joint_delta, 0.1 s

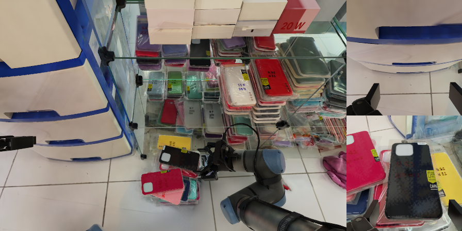R joints -65 -103 -145 17 127 -37, 400 -116 120, 20 75 -63, 96 -26 -1, 88. L joints -44 -53 -111 -85 71 39, 368 393 426, 47 0 -88, 3 -100 2, 88. Camera 162 -19 916, 50 -1 -87, -1 -100 0

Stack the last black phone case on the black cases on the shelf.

R515471506532491514500
